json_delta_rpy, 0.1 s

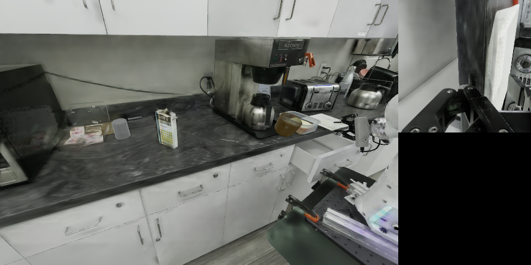R 431 303 216, 28 86 -42, 11 41 91, 44. Camera -636 45 619, 47 74 -48, 84 -54 -1

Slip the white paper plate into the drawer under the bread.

{"arm": {"position": {"x": -0.1, "y": 1.2, "z": 0.2}, "rotation": {"roll": 0.1, "pitch": -0.3, "yaw": 0.3}, "grip": 0.48}}
